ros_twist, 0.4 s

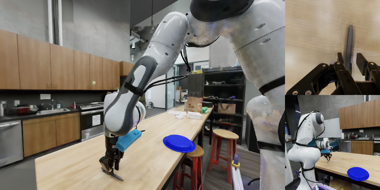R 501 141 29, -1 0 -100, -18 98 1, 31. Camera 151 391 393, 61 -79 -6, -79 -62 2

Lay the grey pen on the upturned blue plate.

twist: {linear: {x: 0.001, y: 0.001, z: -0.008}, angular: {x: 0.00, y: 0.00, z: 0.00}}
gripper: {position: 0.031}
